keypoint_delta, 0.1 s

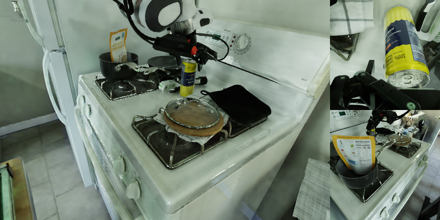R 108 233 692, 27 88 39, -81 0 58, 88. Camera 353, 3 53 85, 100 -5 0

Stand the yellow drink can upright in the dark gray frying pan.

R499498498499500501499500500
